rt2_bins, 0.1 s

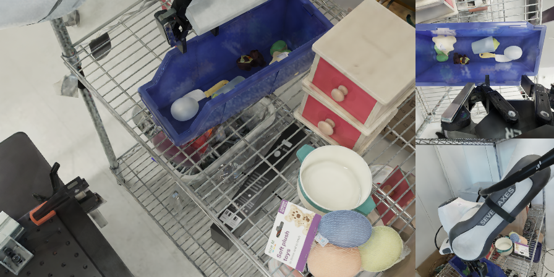R 651 197 175, -1 0 -100, -100 6 1, 62. Camera 328 -250 885, 27 36 -89, 79 -61 0

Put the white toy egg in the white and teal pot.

0 124 126 124 129 132 131 35
